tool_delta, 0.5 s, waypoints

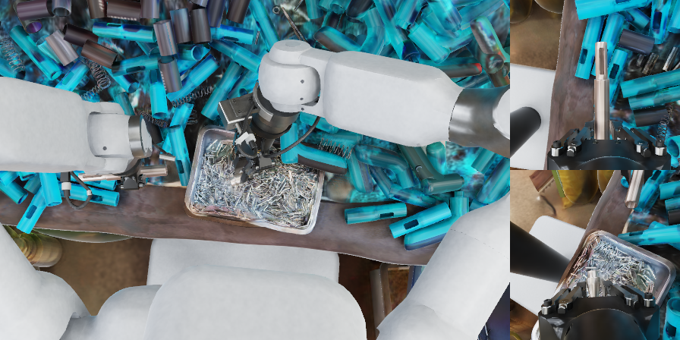R -28 1164 175, -27 89 -38, -41 25 88, 20. L -207 1162 185, 0 100 1, -8 -1 100, 21. Camera 1260, 0 99 16, 100 0 0

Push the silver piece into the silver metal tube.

R559542509503497537480 L500500500500500500479
